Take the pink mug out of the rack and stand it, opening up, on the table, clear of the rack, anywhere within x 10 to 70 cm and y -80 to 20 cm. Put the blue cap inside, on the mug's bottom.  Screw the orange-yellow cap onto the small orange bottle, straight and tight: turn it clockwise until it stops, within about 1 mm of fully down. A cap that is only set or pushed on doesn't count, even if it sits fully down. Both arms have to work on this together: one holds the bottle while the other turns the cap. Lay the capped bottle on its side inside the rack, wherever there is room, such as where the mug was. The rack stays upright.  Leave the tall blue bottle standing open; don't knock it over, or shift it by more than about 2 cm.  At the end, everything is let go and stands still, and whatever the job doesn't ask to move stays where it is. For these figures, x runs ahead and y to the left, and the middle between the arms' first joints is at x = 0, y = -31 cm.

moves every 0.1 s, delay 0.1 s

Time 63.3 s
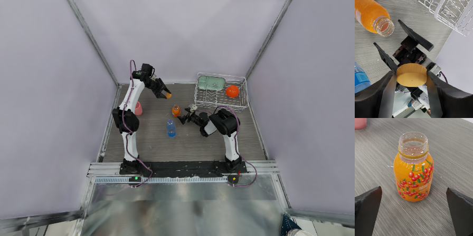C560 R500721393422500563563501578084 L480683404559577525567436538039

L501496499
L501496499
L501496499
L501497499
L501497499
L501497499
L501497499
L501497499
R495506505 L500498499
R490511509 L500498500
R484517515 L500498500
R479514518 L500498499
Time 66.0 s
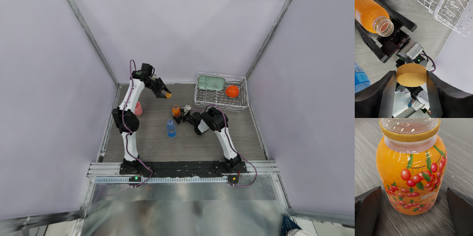C560 R491735401422503562562502578084 L480683404559577526567436538039

R495492504502501502500
R495492505502501502500
R496493504
R497495503
R499498500
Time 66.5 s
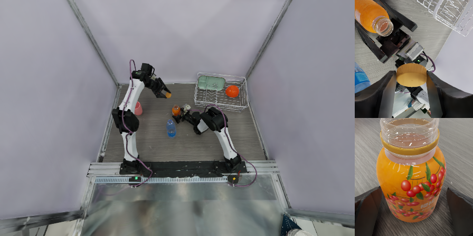C560 R490733402422500563563502578084 L480682404559577526567436537039

hold
hold
hold
hold
R500500500500500500460
R500500500500500500460
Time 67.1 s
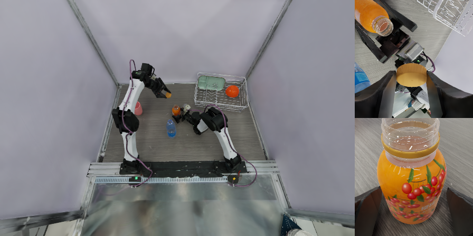C560 R490733402422500563563501578079 L480682404559577526567436537039

R500500500500500500460
R500500500500500500460
R500500500500500500460
R500500500500500500460
hold
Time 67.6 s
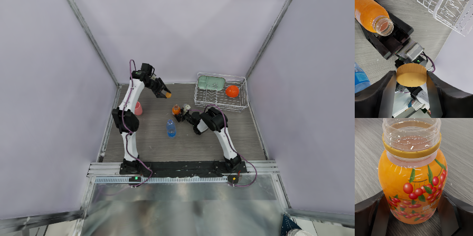C560 R490733402422500563563501578056 L480682404559577526567436537039

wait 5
R500496500502501498490 L499501500497497499490
R500492500503503495490 L499501500495494497490
R501486501506505492490 L499501500491488495490
R502479502508507489490 L499501500488484494490
R505473504510508486490 L498497501487480492490
R508469507512510485490 L497494503486478492490
R512470510513511484490 L496494503485477491490
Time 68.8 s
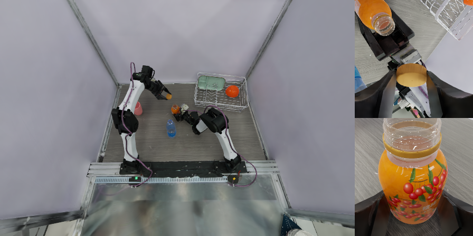C560 R489729403426501567567491574056 L481685402559577524559439553039

R514474510512511482490 L497494505485476491490
R515477511511512481490 L497496503484476491490
R515476511511512481490 L497496503484476491490
R515473512512512482490 L497496504484476491490
R514470513513511482490 L496496504484475491490
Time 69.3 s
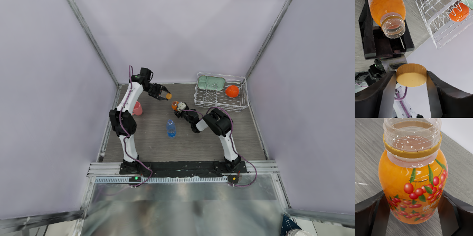C560 R492721406435504576572469563056 L480685402559577525538447576039

R513467515514511483490 L496496505483475490490
R512462516514511483490 L496497504483475490490
R509460514514510484490 L496497505484476491490
R508461512513509486490 L496498504485478492490
R506465509511508488490 L497497505488482493490
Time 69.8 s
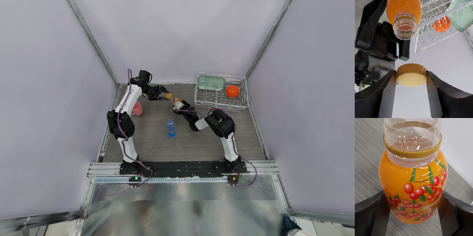C560 R495714411445504583570448549056 L479685401560576526512460591039

R504469506508506491490 L497497504490485494490
R502472503506505493490 L497498504492488495490
R500471502505503495490 L496499503493489496490
R499470501505503496490 L496499503493490497490
R499469501505503497490 L496499503494491497490
